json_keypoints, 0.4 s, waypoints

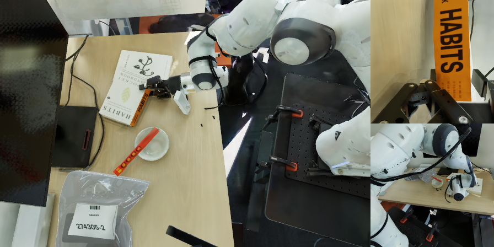R 744 -77 52, 92 27 -29, 28 6 96, 54. Camera 451 376 950, 10 -37 -93, -97 -25 0
{"arm": {"points": [633.9, -109.7, 86.3, 733.4, -79.1, 16.2, 754.5, -74.9, 87.0]}}

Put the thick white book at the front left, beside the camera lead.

{"arm": {"points": [633.0, -110.0, 89.5, 742.0, -79.8, 46.1, 749.2, -78.1, 77.4]}}
